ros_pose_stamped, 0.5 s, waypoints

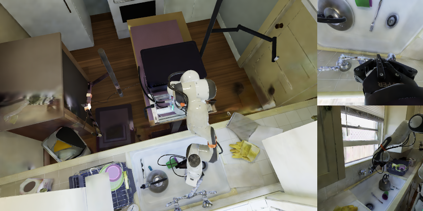R 581 -56 183, 35 9 -93, -19 98 3, 0. Camera 508 -296 1552, -35 7 -93, 20 98 0
pose: {position: {x: 0.5811, y: -0.0560, z: 0.1828}, orientation: {x: -0.093, y: 0.979, z: 0.030, w: 0.181}}
gripper: {position: 0.0000}

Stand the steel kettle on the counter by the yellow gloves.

pose: {position: {x: 0.5604, y: -0.0591, z: 0.1806}, orientation: {x: -0.087, y: 0.981, z: 0.017, w: 0.171}}
gripper: {position: 0.0003}
